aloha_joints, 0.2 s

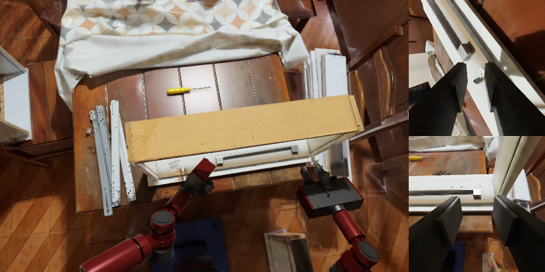R joints 73 -86 69 81 -58 -20 -114, 325 -400 113, 81 2 -59, 2 -100 0, 38. L joints -96 -122 148 -26 62 22 27, 386 -85 59, 49 -51 -71, -48 52 -71, 21. Camera 260 8 984, 24 -11 -96, -16 -98 7
[-1.672, -2.129, 2.577, -0.461, 1.076, 0.389, 0.471, 0.27, 1.267, -1.503, 1.208, 1.421, -1.016, -0.350, -1.984, 0.48]

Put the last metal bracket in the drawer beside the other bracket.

[-1.626, -2.083, 2.617, -0.602, 0.950, 0.446, 0.595, 0.27, 1.267, -1.503, 1.208, 1.421, -1.016, -0.350, -1.984, 0.47]
